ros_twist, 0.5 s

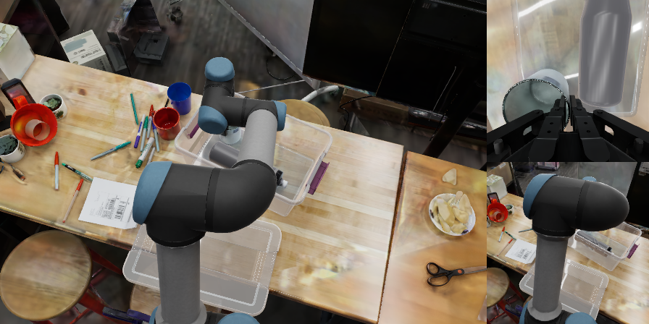R 600 216 98, -1 -1 -100, -97 23 0, 5. Camera -116 -39 1270, 46 12 -88, 26 -97 0

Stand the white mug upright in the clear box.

twist: {linear: {x: 0.000, y: -0.001, z: -0.004}, angular: {x: 0.00, y: 0.00, z: 0.00}}
gripper: {position: 0.030}
